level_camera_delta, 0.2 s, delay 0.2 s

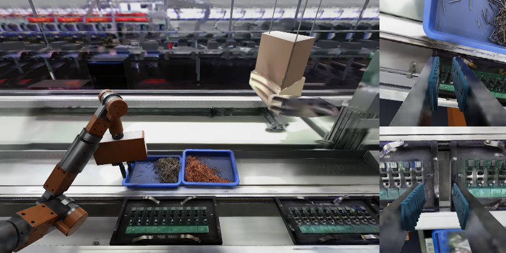R 681 505 346, 0 96 26, 100 0 1, 33. L -225 483 460, -1 100 0, 98 0 20, 14. Base. Camera 607, 0 53 85, 100 0 0

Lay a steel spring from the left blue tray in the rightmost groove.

R500492500500500500501 L500500500500500500501 B500500500
